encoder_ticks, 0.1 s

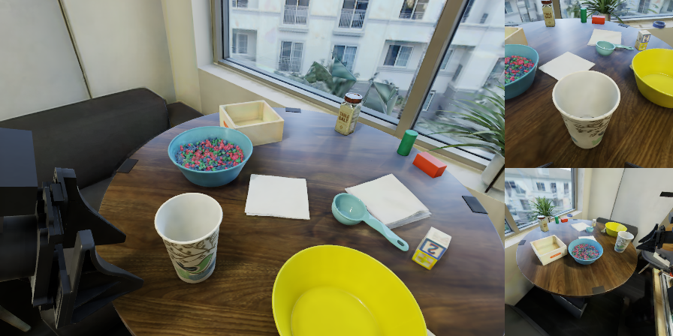R joints -3 79 30 25 1 0, 379 -24 87, 91 -6 -40, -7 -100 0, 74. Camera 368 -273 392, 51 61 -61, 79 -61 5
2009,2941,2387,2332,2054,2050,74

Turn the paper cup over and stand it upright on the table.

2011,2937,2394,2333,2048,2051,74
